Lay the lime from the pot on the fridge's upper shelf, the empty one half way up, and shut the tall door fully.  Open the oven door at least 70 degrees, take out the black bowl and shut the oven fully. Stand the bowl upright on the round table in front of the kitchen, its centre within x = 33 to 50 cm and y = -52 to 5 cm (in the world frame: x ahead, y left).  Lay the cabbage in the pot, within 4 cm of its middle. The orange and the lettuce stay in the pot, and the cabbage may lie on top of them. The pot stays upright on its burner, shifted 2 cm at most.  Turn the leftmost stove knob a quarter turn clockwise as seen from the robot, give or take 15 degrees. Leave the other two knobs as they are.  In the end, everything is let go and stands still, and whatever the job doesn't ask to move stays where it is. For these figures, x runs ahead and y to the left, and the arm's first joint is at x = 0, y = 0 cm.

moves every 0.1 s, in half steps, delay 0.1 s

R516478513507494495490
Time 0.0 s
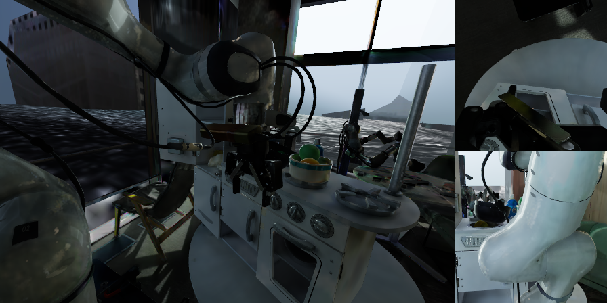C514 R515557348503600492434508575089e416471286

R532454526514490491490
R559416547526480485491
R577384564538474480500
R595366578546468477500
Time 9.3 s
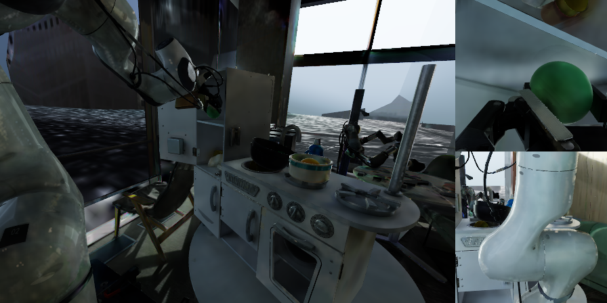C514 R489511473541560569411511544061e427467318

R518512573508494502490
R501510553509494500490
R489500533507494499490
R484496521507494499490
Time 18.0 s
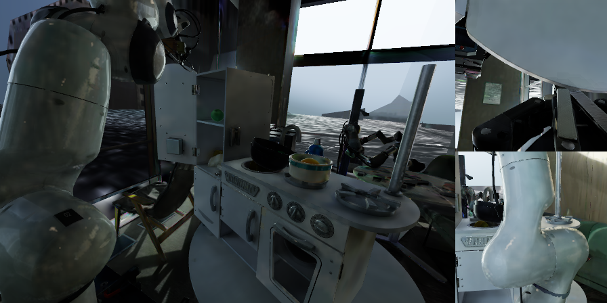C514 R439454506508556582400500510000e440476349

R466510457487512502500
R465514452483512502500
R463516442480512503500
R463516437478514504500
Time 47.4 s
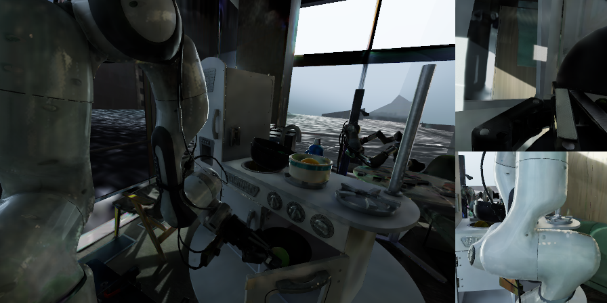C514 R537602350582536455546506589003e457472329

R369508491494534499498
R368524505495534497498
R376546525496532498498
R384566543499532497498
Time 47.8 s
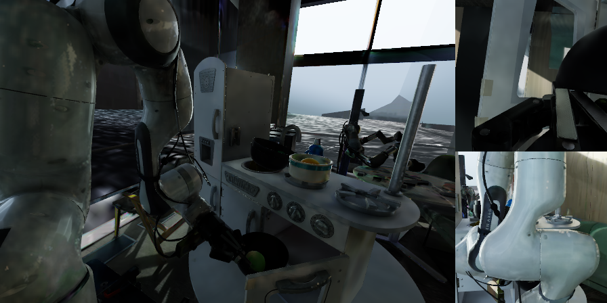C514 R516603349572535440561510579003e455473335

R408572549499528497498
R426572545499524497498e518562607
R439576547499520497498
R443576551498518495498
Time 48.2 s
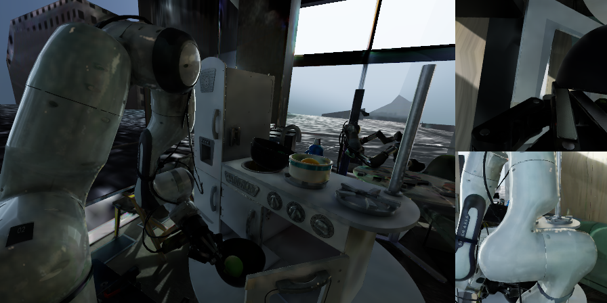C514 R500612355563535431570512570003e459481348

R446596567503512495498
R451616576503508495498
R463634578503504495498
R473646576500502496498
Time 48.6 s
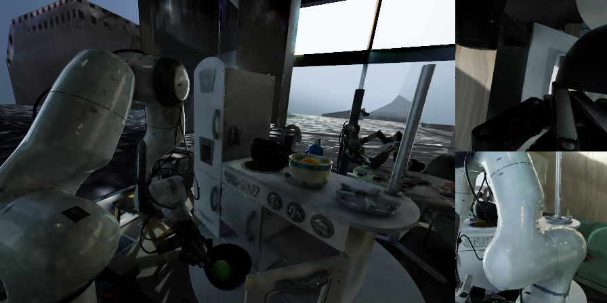C514 R491625363559535427574512566003e449491365

R485642562
R492634553502502496498e464626585
R500618534e463608566
R503600524
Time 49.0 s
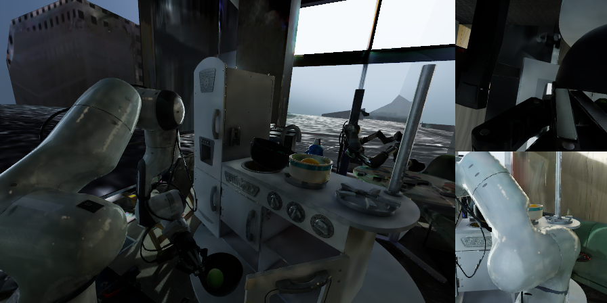C514 R487644372560534427574512566003e443507379

R503572515
R503552511e460550524
R505532507e467528514
R505516507
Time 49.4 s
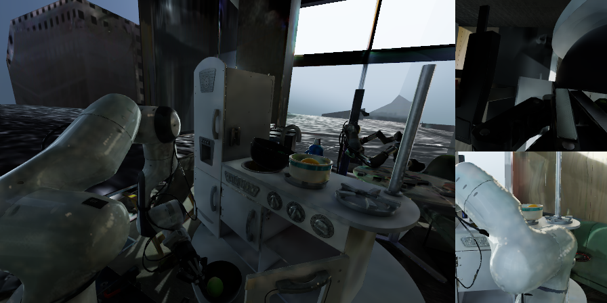C514 R487654374560533427574511566003e438517385

R501512507
R500512504
R502512501500500504524
R502512501500500504524
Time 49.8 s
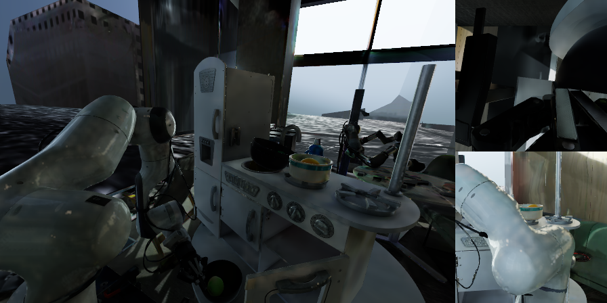C514 R487654374561533427574510566004e435518385

R502510501500500504522
R501508498501500503513
R501506498
R499502497
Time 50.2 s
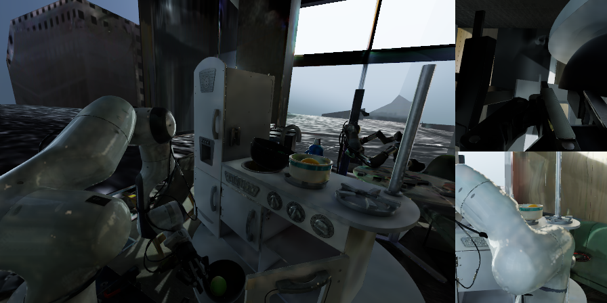C514 R487655375560534428574511567027e435518385

hold
hold
hold
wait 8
R494470508501498503540
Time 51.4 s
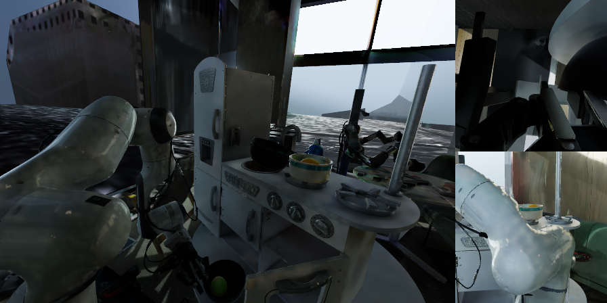C514 R488656374560534428574511566027e435518385

R490438515501496507540
R498428521501484528540e488404455
R506424523502474547537e501374435
R515428519506466562528
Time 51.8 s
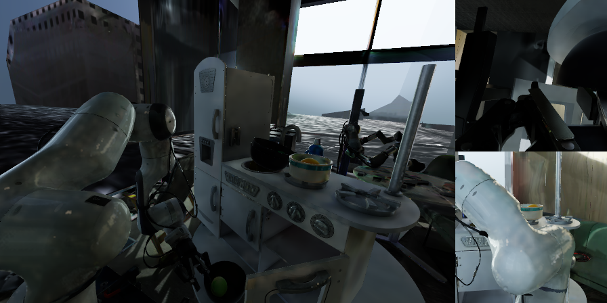C514 R487653377559539429571516568051e436514383

R520432513507460567520
R523438508508456570511
R523442503510456571500
R523448503513452570500
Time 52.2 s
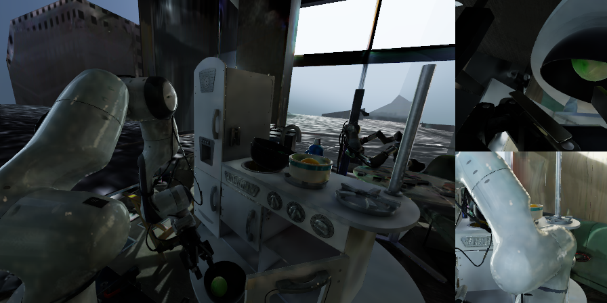C514 R490646382553563443545536582075e442496372

R520450504514450567500
R519454508519446562500
R516456508521444559500
R514460508525442556500
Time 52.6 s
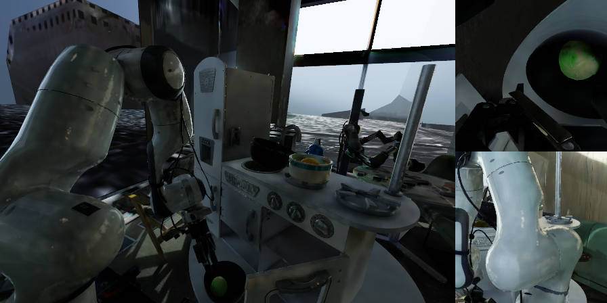C514 R494643385539584461510538592075e450485358

R514464508528442554500
R514468508529444547500
R511472506529448543500
R504476505526454536500
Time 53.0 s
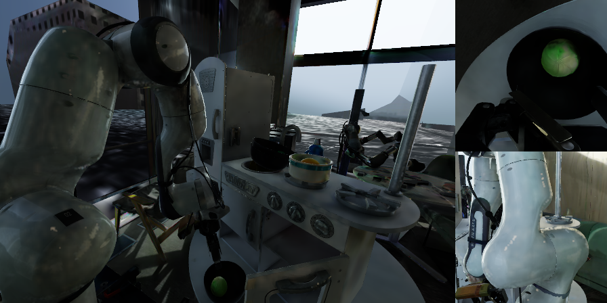C514 R498640387524595481479524595075e457480348

R501480507523458533500
R498482508521462529500
R498484508519464528500
R496486503513476518500
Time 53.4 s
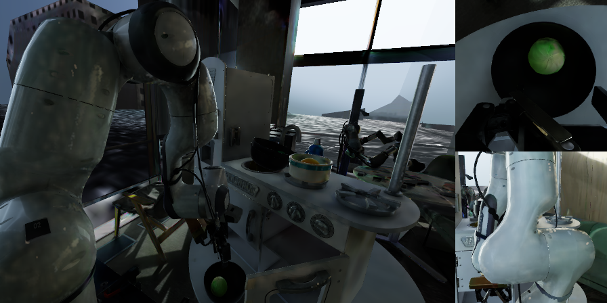C514 R499638389509600497457507590075e463478340

R495488497508486511500
R489492494503492504500
R484492496
R483494498
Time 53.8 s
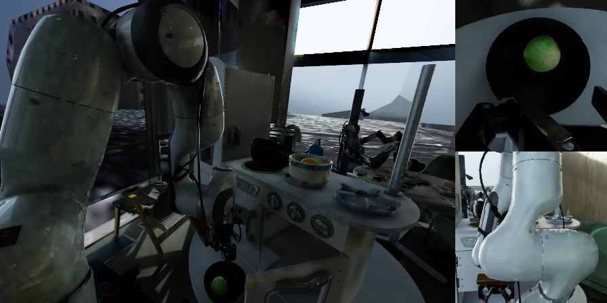C514 R501638390503600502450500587075e466478336

R486492497
R491492495
R496492495
R499494497
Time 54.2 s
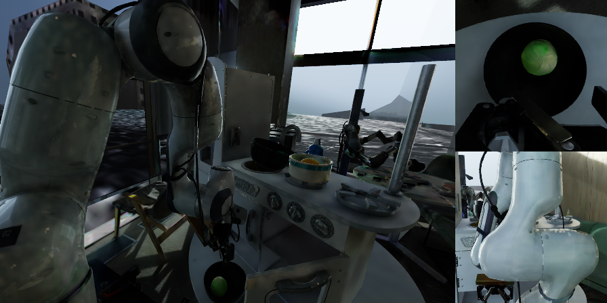C514 R499637389502600502449500586075e466478336

hold
hold
hold
hold
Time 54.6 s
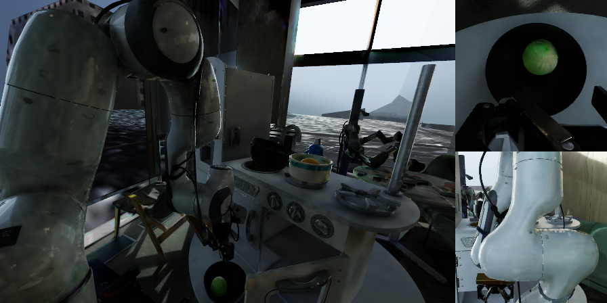C514 R499636389503600502449500586075e465477335

hold
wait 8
R502530496499514502500
R502556492498526504500
R504596488500546504500
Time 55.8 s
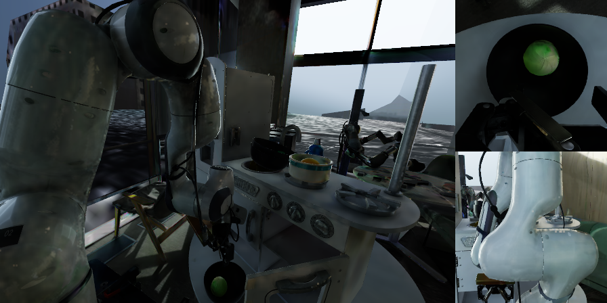C514 R499637388503600501452500587075e466478337

R506628492500558504500
R506638497500552504500
R508638502500540504500
R508618511501526503500
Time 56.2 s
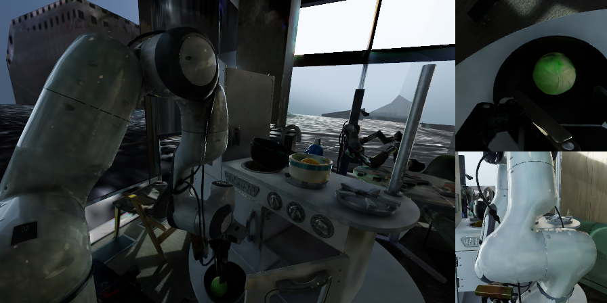C514 R499654384500600499475501597075e473487347

R508598515502516501500
R508572518503510499500
R507554517503506499500
R505534516504506497500
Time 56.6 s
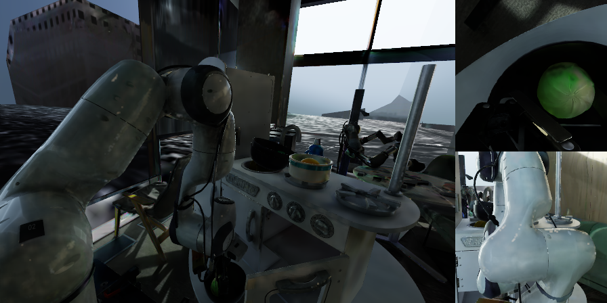C514 R499664384499600498480502598075e478497354

R503522515504506497500
R502514513504506500500
R501510512504504500500
R501508512504504500460
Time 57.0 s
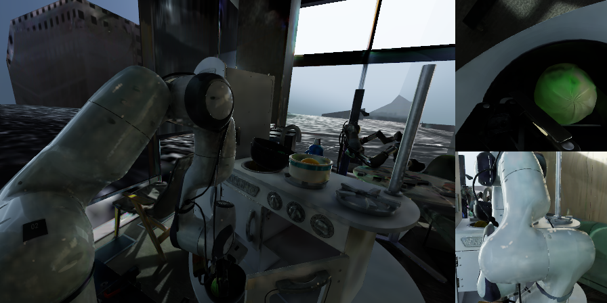C514 R500667384500600498480502598075e479499356

R499508511504504500460
R500508509502504501460
R499508506502502501460
R497508505502502501460
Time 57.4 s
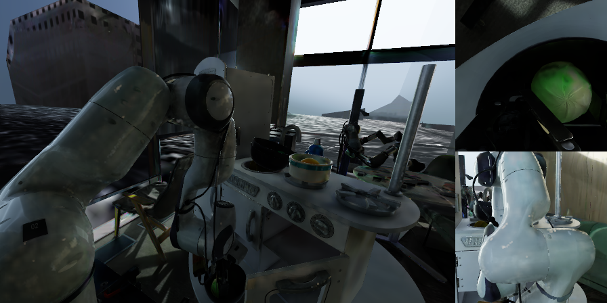C514 R500667385500600499482501598060e479500356

R497508505502500501460
R498508504502500501460
R498508504
R498508504
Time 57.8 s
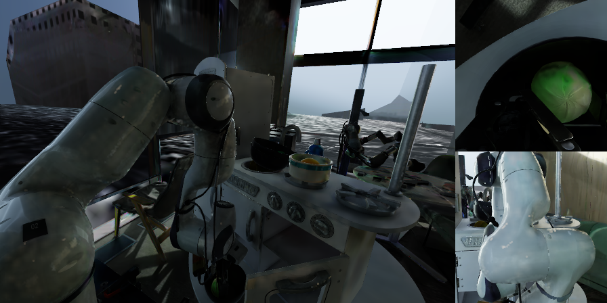C514 R500667385500600500483500598060e479499356

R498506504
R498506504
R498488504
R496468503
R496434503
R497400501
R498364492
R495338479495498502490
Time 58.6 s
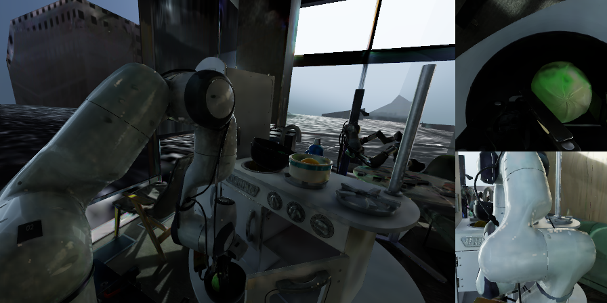C514 R501663389500600503483497599060e479496353

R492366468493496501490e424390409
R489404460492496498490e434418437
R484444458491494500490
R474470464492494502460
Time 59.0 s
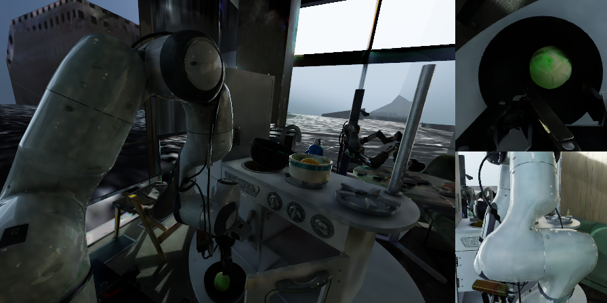C514 R503646390501600503484497599047e473485343

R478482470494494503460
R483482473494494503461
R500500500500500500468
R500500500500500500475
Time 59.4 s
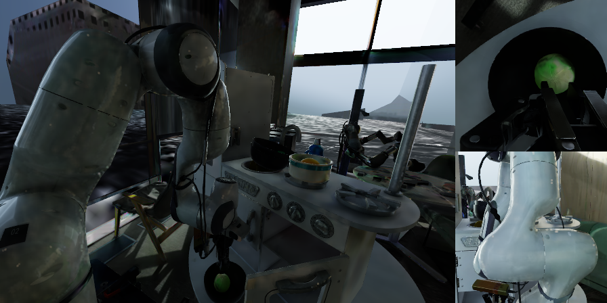C514 R500646387500600501483499599022e472484342

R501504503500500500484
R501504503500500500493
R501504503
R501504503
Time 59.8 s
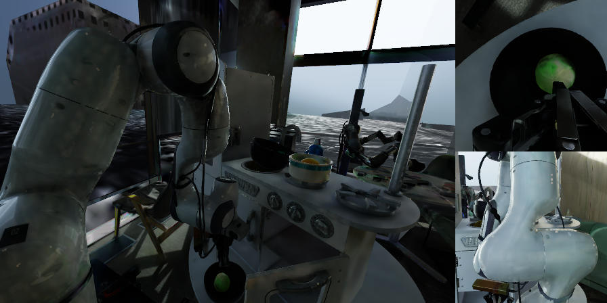C514 R500646387500600501483499599001e471483341

R502514505504500500540
R503524506507500499540
R503532506512500499540
R507540508515500497540
